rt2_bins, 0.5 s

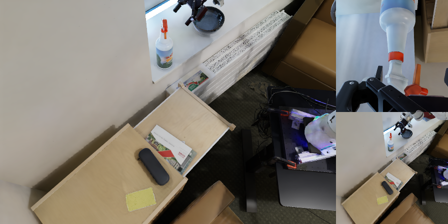R 681 -381 335, 60 47 -64, -61 79 0, 89. Camera 666 414 1050, 3 -43 -90, -100 -9 1

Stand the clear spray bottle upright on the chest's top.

0 130 120 117 131 125 121 1
